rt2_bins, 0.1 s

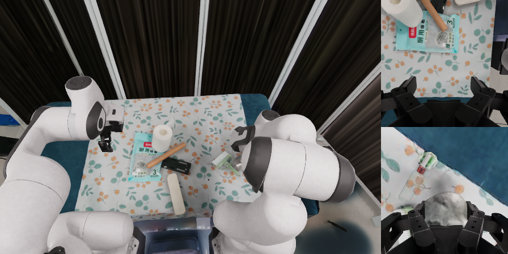R 370 -368 97, -4 -2 -100, -78 -63 4, 59. L 335 252 315, 2 -1 -100, -100 -3 -2, 85. Camera -121 -33 1104, 55 -3 -83, -1 -100 3

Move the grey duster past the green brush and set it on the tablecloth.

0 115 118 123 128 128 130 197 128 128 128 128 128 128 0
